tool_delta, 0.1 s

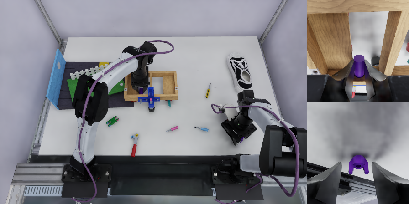R 358 934 327, -1 100 -1, 84 1 55, 56. L -73 873 548, 0 98 21, 100 0 0, 18. Camera 955, -2 88 48, 100 2 0

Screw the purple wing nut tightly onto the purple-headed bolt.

R499502500499500501501 L500500500500500500485
